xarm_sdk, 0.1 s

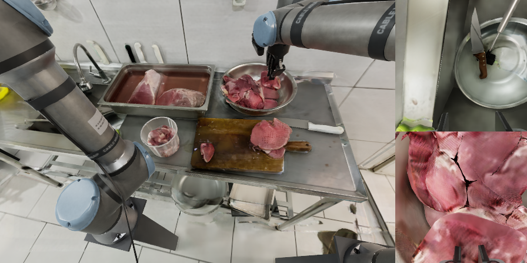R 611 -106 419, -1 0 -100, 96 28 -1, 19. L 380 765 424, -7 -19 -98, 98 19 -10, 51. Camera -51 21 919, 56 19 -81, 20 -98 -10
right.set_servo_cartesian([611.2, -105.9, 419.1, -179.7, 0.1, 106.4])
right.set_gripper_position(189)
left.set_servo_cartesian([380.2, 765.1, 424.5, -173.9, 10.0, 102.2])
left.set_gripper_position(492)

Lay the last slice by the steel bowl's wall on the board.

right.set_servo_cartesian([560.7, -66.7, 477.4, -180.1, 0.1, 102.6])
right.set_gripper_position(1)
left.set_servo_cartesian([380.2, 765.1, 424.6, -174.0, 9.9, 102.1])
left.set_gripper_position(498)
